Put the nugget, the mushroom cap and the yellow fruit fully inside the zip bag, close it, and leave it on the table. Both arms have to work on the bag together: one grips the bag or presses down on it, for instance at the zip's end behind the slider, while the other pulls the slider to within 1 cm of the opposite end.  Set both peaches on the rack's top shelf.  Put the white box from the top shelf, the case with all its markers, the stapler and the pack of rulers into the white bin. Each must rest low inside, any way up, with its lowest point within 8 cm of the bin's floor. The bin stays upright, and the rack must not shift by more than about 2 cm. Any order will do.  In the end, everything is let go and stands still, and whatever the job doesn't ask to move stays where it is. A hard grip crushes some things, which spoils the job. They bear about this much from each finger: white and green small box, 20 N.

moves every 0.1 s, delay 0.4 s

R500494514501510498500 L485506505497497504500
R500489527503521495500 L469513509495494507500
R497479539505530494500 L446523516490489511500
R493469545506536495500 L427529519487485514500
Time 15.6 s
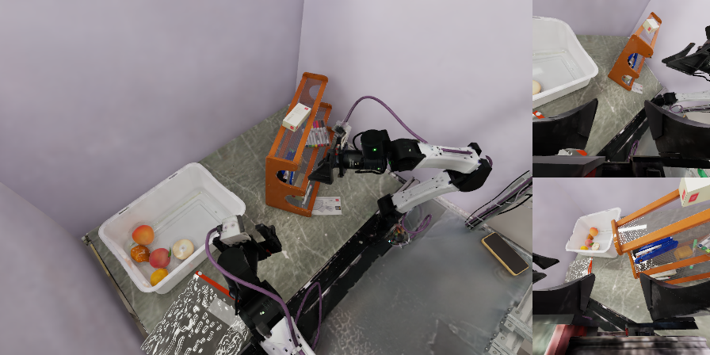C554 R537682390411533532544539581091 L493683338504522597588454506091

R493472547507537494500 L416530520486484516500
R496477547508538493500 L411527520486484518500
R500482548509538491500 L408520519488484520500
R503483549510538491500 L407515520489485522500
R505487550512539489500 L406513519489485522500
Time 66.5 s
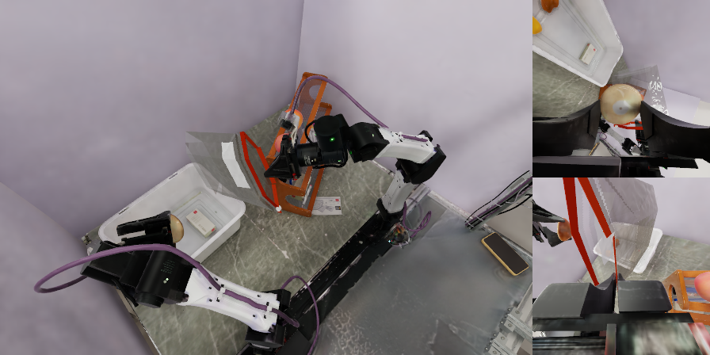C554 R495656367405527514523535591001 L440656326469554578495417555068

R493481516496508516500
R497482513497506512500
R498484511498505508500
R499489509499504506500
R499494509499504504500
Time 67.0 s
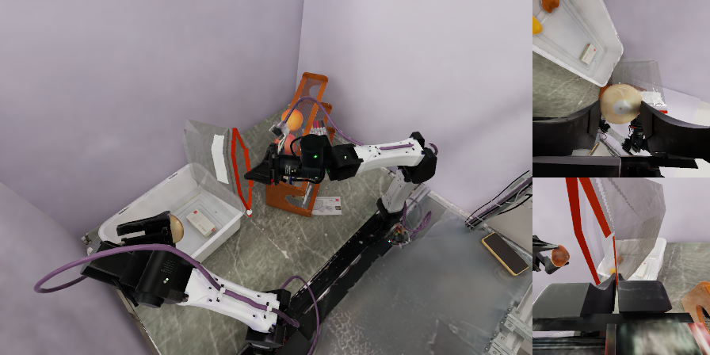C554 R485661371404509525526547584001 L440656326468554578495417555068

R499496508500503503500
R499498507500503502500
R500499505
R500500502
hold
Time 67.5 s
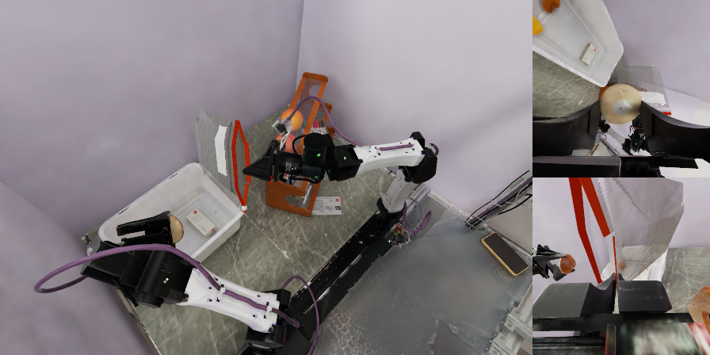C554 R485657372404504527525550583001 L440656326468554578495417555068

hold
hold
hold
hold
hold
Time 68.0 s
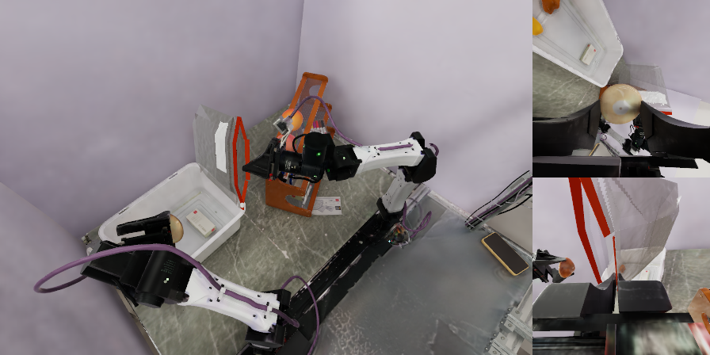C554 R485657374404502529526551582001 L440655326468554578495417555068

hold
hold
hold
hold
hold
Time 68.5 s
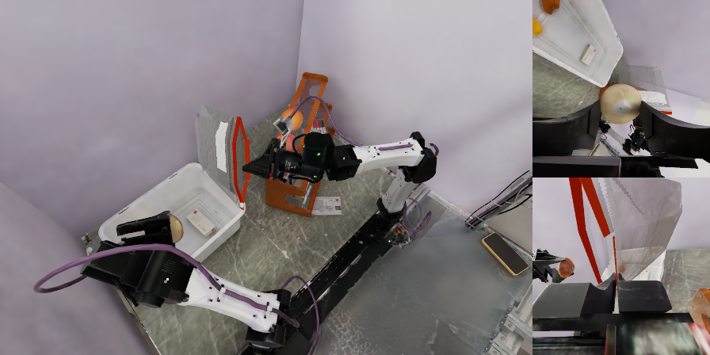C554 R485657374404502529526551582001 L440655326468554578495417555068

hold
hold
hold
hold
hold
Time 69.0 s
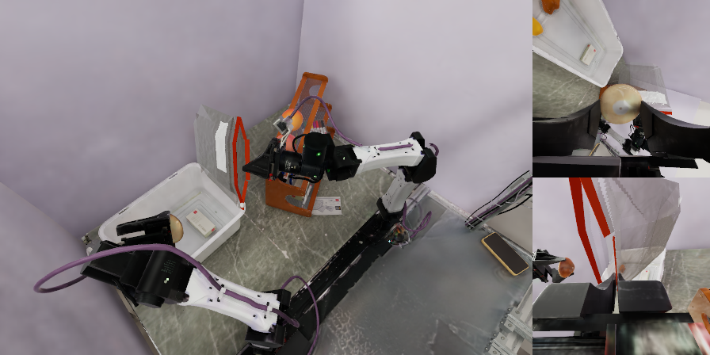C554 R485657374404502529526551582001 L440655326468554578495417555068

hold
hold
hold
hold
hold
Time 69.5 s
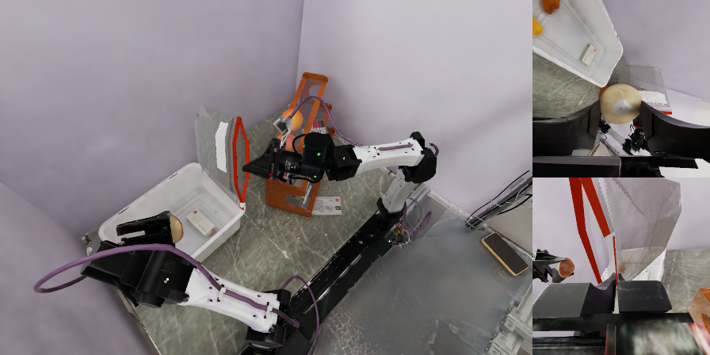C554 R485657374404502529526551582001 L440655326468554578495417555068

hold
hold
hold
hold
hold
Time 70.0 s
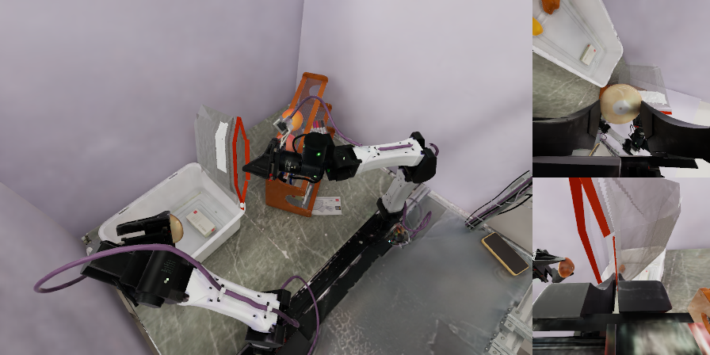C554 R485657374404502529526551582001 L440655326468554578495417555068

hold
hold
hold
hold
hold
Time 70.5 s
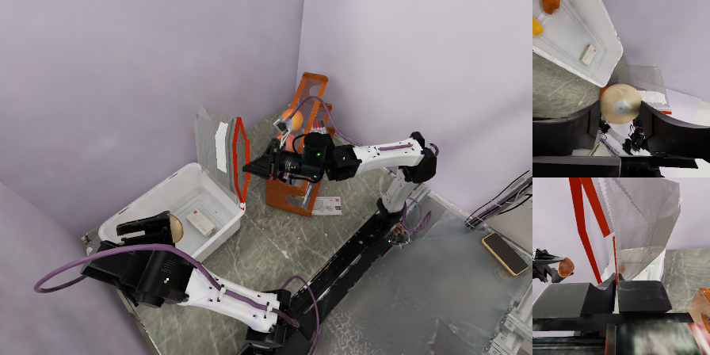C554 R485657374404503529526551582001 L440655326468554578495417555068

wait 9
L513498506500500498490
L525496512499500496490
L546492520500501495490
L562490527500502493490
L570490529501502492490
L569492530500501491490
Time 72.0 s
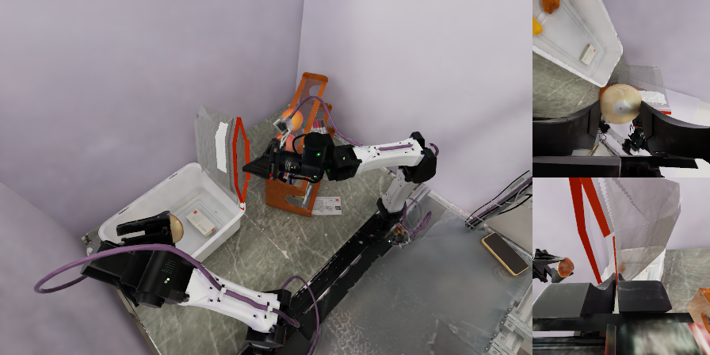C554 R485657374404503529526551582001 L442654327468554578495417555068

L563495531501502490490
L555495532501501491490
L542499536501502491490
L534500540501502492490
L522505546500502493490
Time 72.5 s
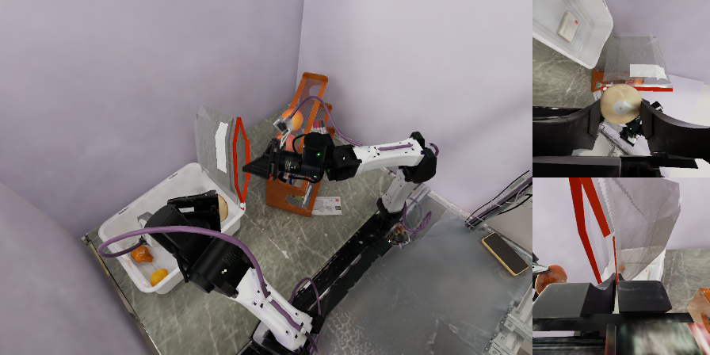C554 R485657374404503529526551582001 L473646338480551583500415552068

L515510552499502494490
L503517552498501495490
L494522549497500497490
L488523539497498498490
L487521531497498500490
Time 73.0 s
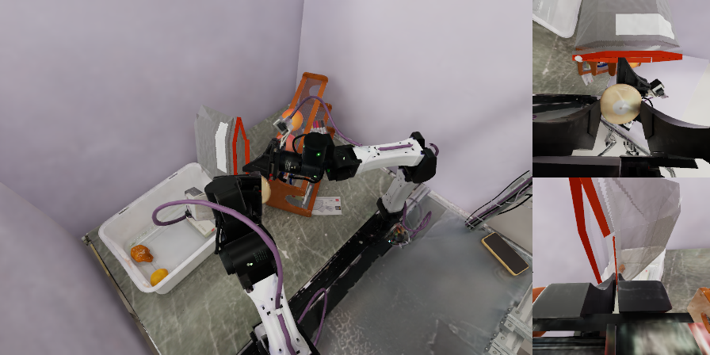C554 R485657374404503529526551582001 L494643350495549587500413549068

L490517522
L492513517
L494512513
L495512511
L495512511
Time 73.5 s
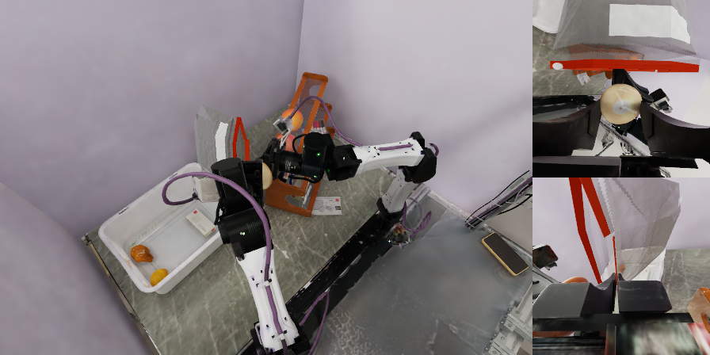C554 R485657374404503529526551582001 L493649361498551586498414551068

L495513511497499500490
L496511509
L497508507
L499503503
hold
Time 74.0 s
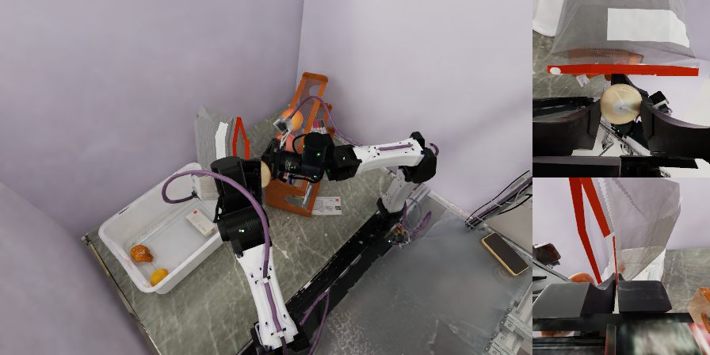C554 R485657374404503529526551582001 L492650362497551586498414551068

hold
hold
hold
L491501503500497502490
L481503507500493504490
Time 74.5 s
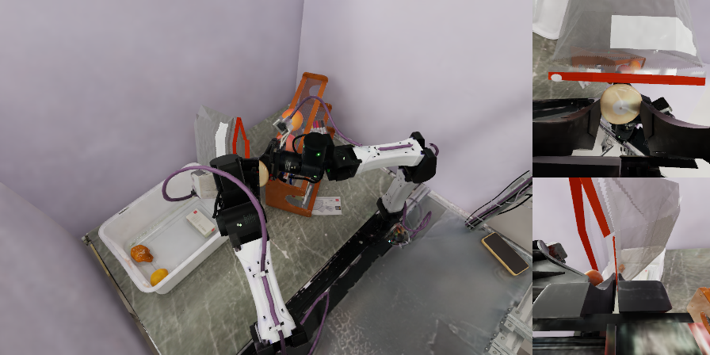C554 R485657374404503529527550582001 L491652364496553585497415553068

L471504510500486508490
L464506511500480511490
L463505510500476513490
L465503509501474514490
L469500506502475514490
L471500505502476513490
R499498498 L477500503501481510490
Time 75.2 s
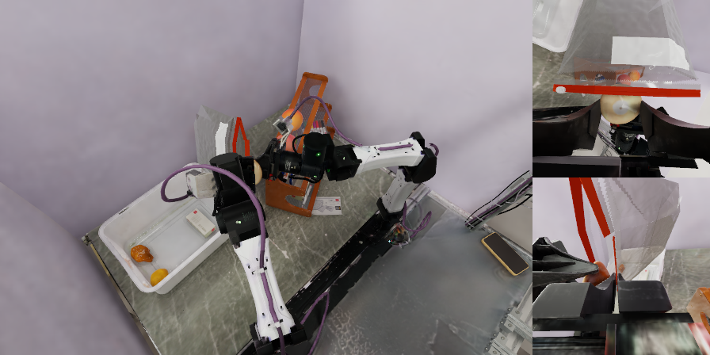C554 R485657374404503529527550582001 L484655367481553583497416554068

R499497498 L483501502500486507490
R499497498 L488501501500491504490
R499497498 L491501500500494502490
R499497498 L493502500499495501490
R500498498 L495501500499497501490
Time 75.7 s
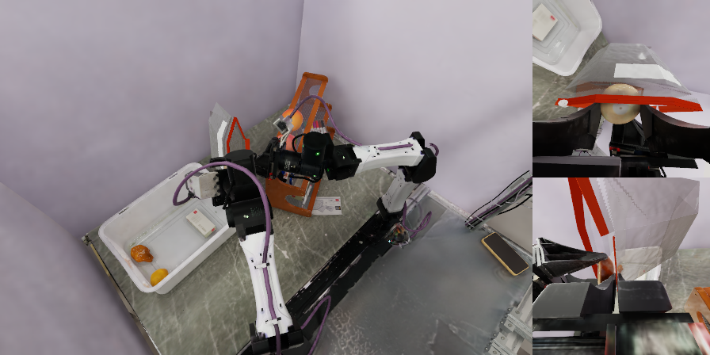C554 R485657375405504531528550582001 L478656370457548576499415553068

R500498499 L496502500
L496502500
L497501500
L498501500
hold
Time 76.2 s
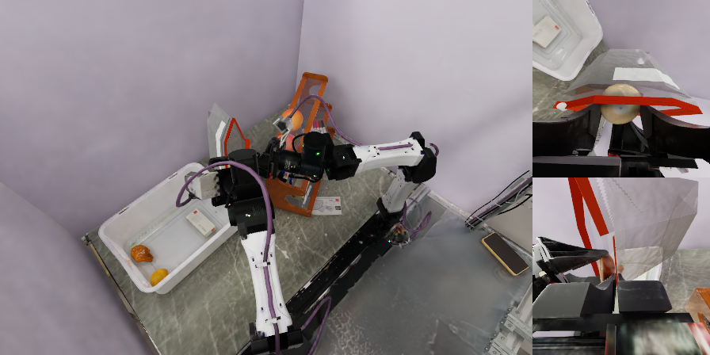C554 R485657375405503530528550582001 L476656370453547575498415552068

hold
hold
hold
hold
L501500499500500500518
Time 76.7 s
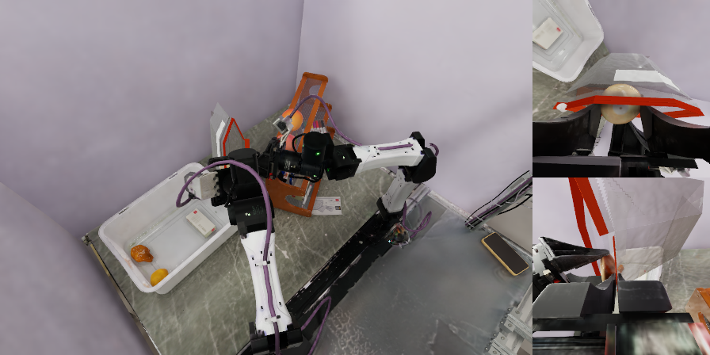C554 R485657375405503530527550582001 L476656371452547574498415553068

L501500499500500500518
L501499499500500500516
R501502501 L500499498
R501504502 L500498498
R501504502 L500498498
R501504502 L500498498
